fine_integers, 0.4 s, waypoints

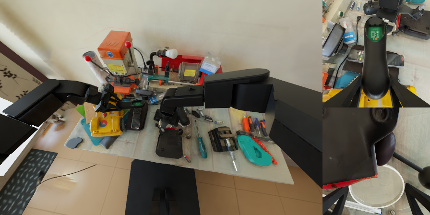R 442 -10 13, -6 2 -100, 30 95 0, 89. L 472 226 159, 7 -69 -72, -99 -11 0, 42. Base. Camera 216 25 594, 49 -1 -87, 0 -100 1
44243,-982,1303,-4681,-30464,-181,8889,47223,22601,15920,18767,-16848,7584,4160,0,0,0

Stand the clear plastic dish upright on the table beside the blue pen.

43958,-1478,1482,-4672,-30372,14,8827,47222,22594,15928,18760,-16853,7584,3101,-1,0,2
